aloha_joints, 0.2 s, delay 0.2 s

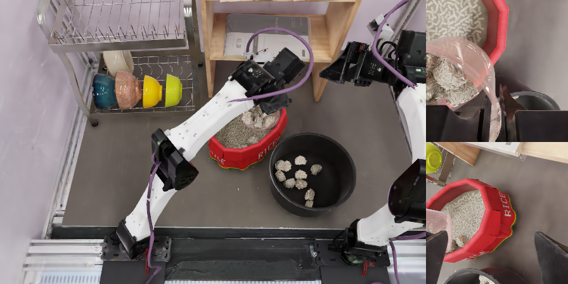R joints -9 90 86 -33 -44 7, 421 -245 275, 66 61 -43, 36 -77 -53, 85. L joints -51 131 145 -72 -18 -63, 356 -96 217, 56 -20 -81, 18 -92 36, 6. Camera -160 36 950, 48 5 -88, 3 -100 -4
[-0.893, 2.279, 2.529, -1.248, -0.315, -1.091, 0.07, -0.155, 1.577, 1.507, -0.576, -0.776, 0.123, 1.00]

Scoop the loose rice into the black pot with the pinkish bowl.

[-1.110, 2.163, 2.334, -0.980, -0.240, -0.807, 0.00, -0.155, 1.577, 1.507, -0.576, -0.776, 0.123, 1.00]
